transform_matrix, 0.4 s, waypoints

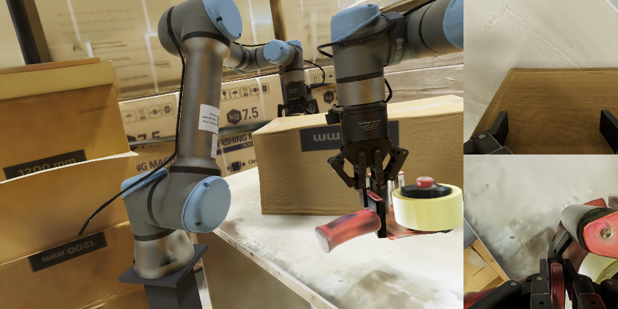R 5 -4 155, 0 0 -100, 33 -95 0, 19. L 569 208 200, -18 0 -98, 0 -100 0, 88. Camera -561 2 389, 90 39 -20, 36 -92 -18
right matrix: 0.946 0.325 0.003 0.005 0.325 -0.946 0.000 -0.004 0.003 0.001 -1.000 0.155; gripper: 0.019
left matrix: 0.984 -0.001 -0.178 0.569 -0.001 -1.000 0.001 0.208 -0.178 0.000 -0.984 0.200; gripper: 0.088

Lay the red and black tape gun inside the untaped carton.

right matrix: 0.780 0.626 0.004 0.005 0.626 -0.780 0.001 -0.011 0.003 0.002 -1.000 0.287; gripper: 0.000
left matrix: 0.975 0.139 -0.174 0.490 0.137 -0.990 -0.027 0.216 -0.176 0.002 -0.984 0.201
